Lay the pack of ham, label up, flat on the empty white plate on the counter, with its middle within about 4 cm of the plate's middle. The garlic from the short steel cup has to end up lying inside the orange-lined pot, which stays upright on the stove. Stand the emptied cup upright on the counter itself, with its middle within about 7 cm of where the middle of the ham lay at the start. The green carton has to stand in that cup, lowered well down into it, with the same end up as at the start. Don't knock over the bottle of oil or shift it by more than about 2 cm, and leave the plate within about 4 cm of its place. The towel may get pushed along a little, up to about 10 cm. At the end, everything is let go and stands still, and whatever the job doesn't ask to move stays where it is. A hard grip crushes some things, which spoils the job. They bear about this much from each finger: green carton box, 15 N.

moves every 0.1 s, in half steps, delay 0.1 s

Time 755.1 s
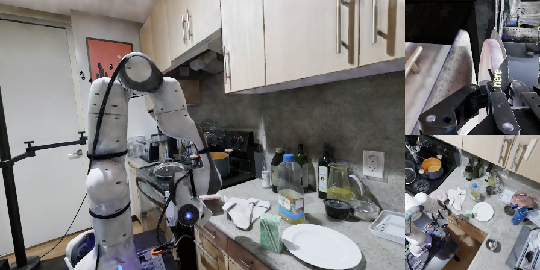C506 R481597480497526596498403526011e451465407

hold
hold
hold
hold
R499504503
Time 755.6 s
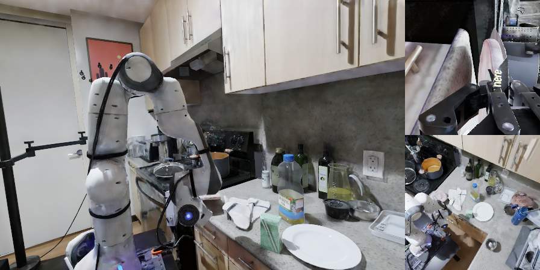C506 R481597480497526597499403526011e451465407

R501504502
R501504502
R510488492
R518470483500502500490
R535432465
R551398451
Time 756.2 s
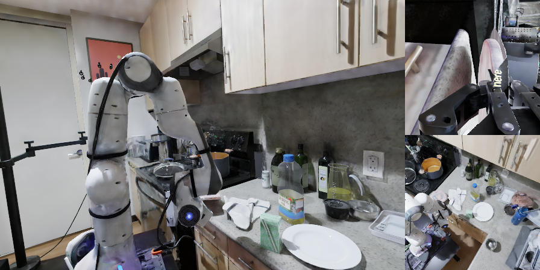C506 R482596479497526597499403526011e449465406

R564372435499506498490
R572360424498508496490
R573372409498510496490
R574386398496512497490
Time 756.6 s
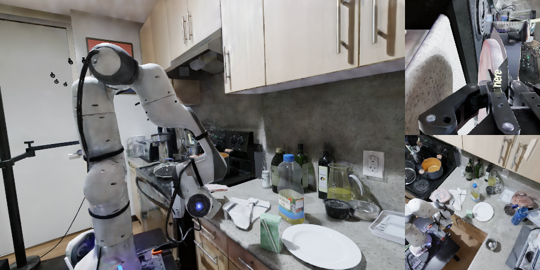C506 R491582470497524597500403524011e437461397

R578416384496514497490
R582436375499516498490
R585452368501516497490
R589464364502516499490
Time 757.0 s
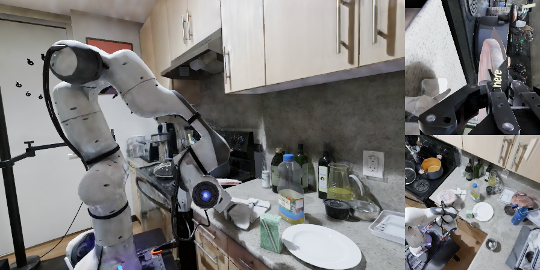C506 R501570452503526597500403526011e424460390

R592470360500514500490
R595476358501514502490
R601482360501512502490
R603486361501512502490
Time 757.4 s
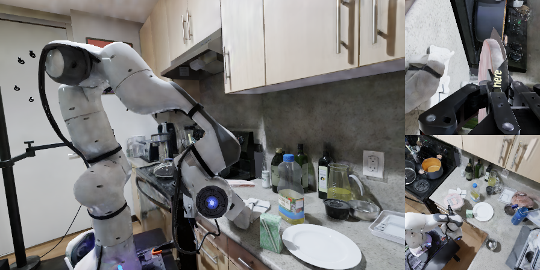C506 R512565431511525596502403525011e427460388

R613492365501514502490
R620494370499516503490
R632498379499522503490
R642498389501526502490
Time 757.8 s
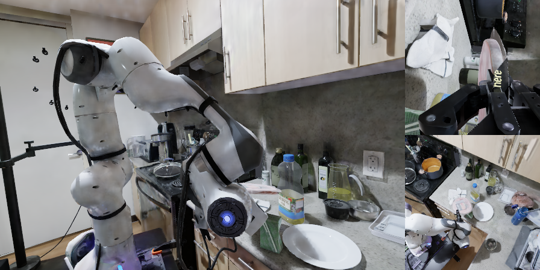C506 R525564410520525595504403525011e438462386

R656498402503530501490
R664500412504532500490
R669510441504532498490
R672520469504532498490
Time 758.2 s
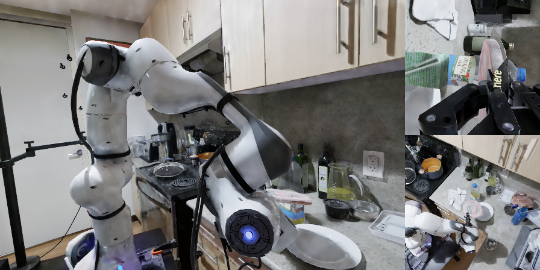C506 R544564395534525591509403524011e450465385

R665540505502528499490
R660558533500526500490
R628584541498520501490
R597602540498516501490
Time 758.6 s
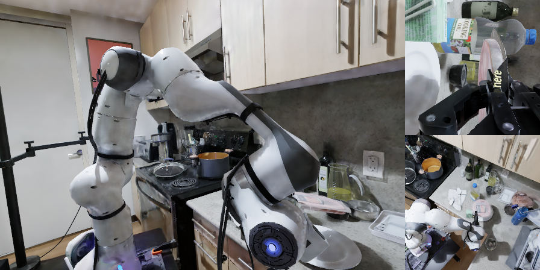C506 R564569394546523586511403520011e462471386

R563622527497510499490
R543632515496508497490
R533616507496506497490
R530594504497504495490
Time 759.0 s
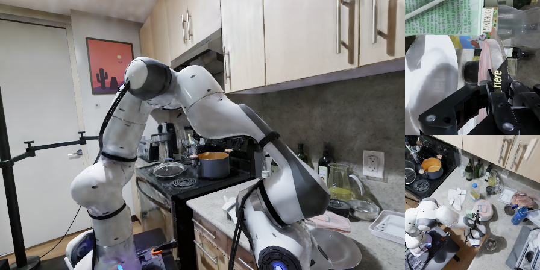C506 R570585399549524584514403520011e474478388

R530562501499504494490
R530538501501504493490
R529516502501504493490
R528504505501504493490
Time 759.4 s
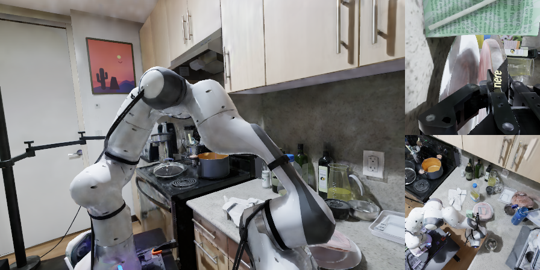C506 R570597398549526583515403521011e481484388

R526496506501502493490
R526496506499504494490
R523496505499504494490
R522498506499504494490
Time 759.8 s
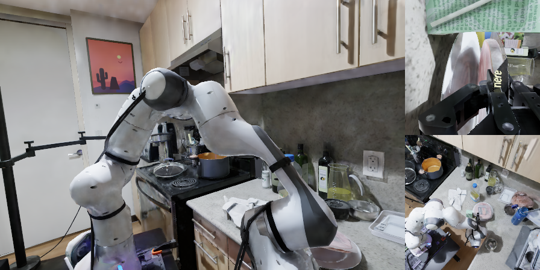C506 R571597398549525583514403521011e481485388

R519500505
R513502502
R509504500
R505504497
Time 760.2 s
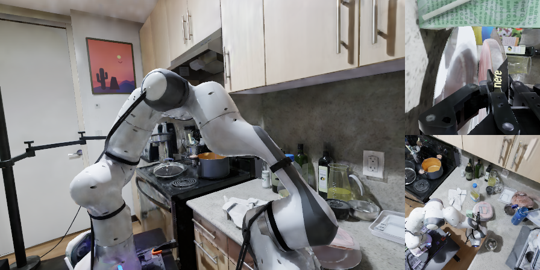C506 R573596399551524583512403520011e482485388

R501504497
hold
hold
hold
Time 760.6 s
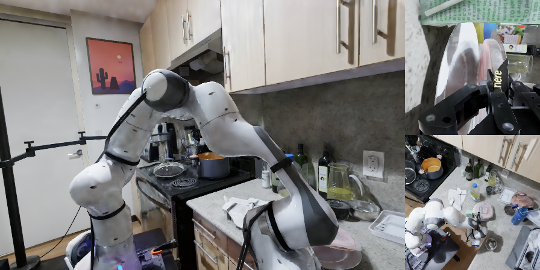C506 R574597399551524582512403521011e482485388

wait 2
R498498501500500500520
R498498501500500500520
R498498501500500500520
R498498501501498502510
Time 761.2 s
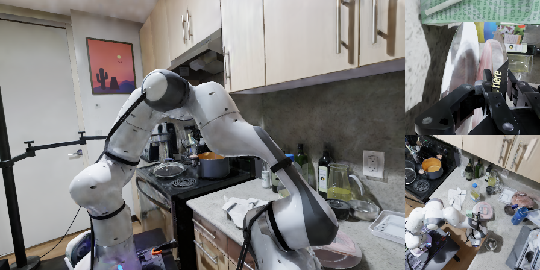C506 R574597399551524582512403521025e482485388

R499504503490500508506
R501508506479500516500
R499512507467498523510
R497510511463498528506
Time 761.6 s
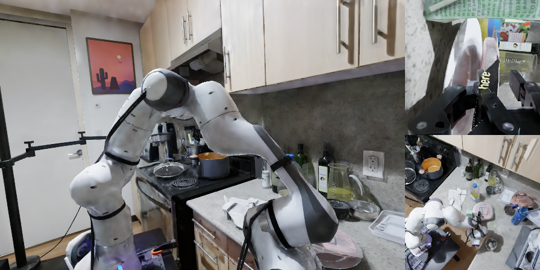C506 R574599398551529581514404526036e481485389

R490504503459498529508
R482504492459500529500
R470506475461500528500
R461506462461500528500
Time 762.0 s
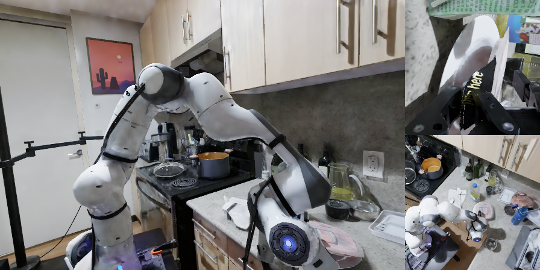C506 R576600399546550573525413544044e477480394

R450506447464502527500
R447504440468502525500
R451458436469488522500
R456416433467472523500
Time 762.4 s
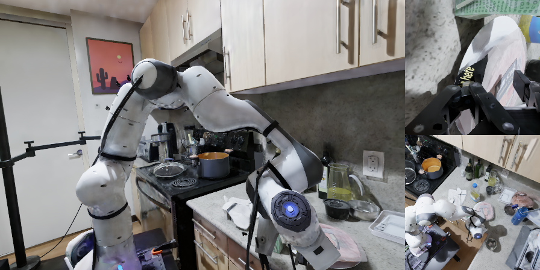C506 R571601392538567564533426558044e472476395

R470390430466460521500
R481382433466454521500
R487412434467452523500
R491446434464452527500
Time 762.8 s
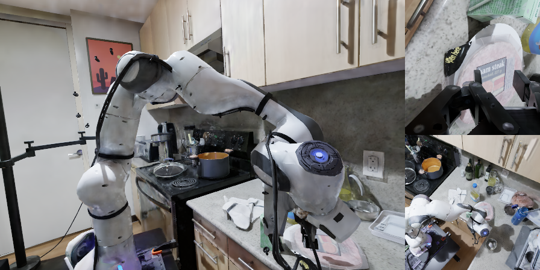C506 R568585382521579558524439575044e465471394

R497476433463450528500
R505496431462450530500
R511506425462450530494
R515510419460448531494
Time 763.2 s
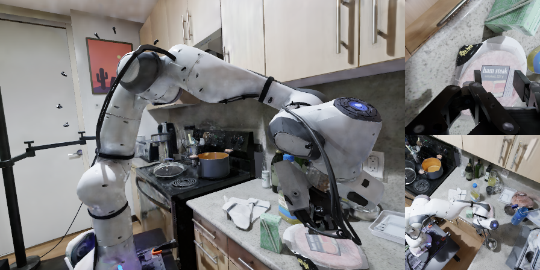C506 R567576374500588547508453588044e467473394

R515510416459446529494
R516506413461446528500
R516502413460444527500
R516500413460444527500
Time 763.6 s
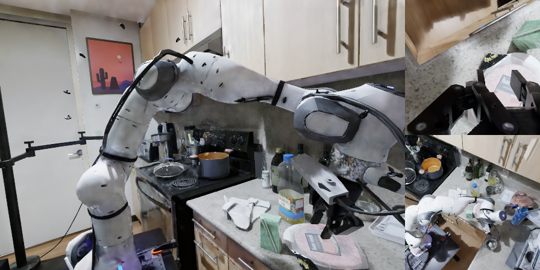C506 R568575365481594528489469595038e476480395

R517502415460444527495
R517502415461446528495
R518508417461446528500
R518510417460446527500
